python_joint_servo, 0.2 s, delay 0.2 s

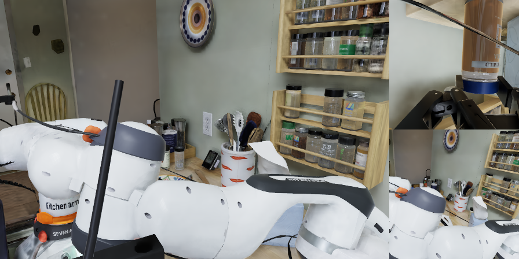R joints 80 -84 -112 -86 6 123 -109, 585 -396 102, 71 66 -25, -68 73 0, 46. Camera -130 -726 542, 58 77 -26, 80 -60 0
arm.servo_j([1.404, -1.464, -1.956, -1.495, 0.103, 2.140, -1.903])
arm.gripper.move(0.046)

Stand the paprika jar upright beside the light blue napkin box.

arm.servo_j([1.398, -1.462, -1.959, -1.507, 0.109, 2.151, -1.900])
arm.gripper.move(0.061)
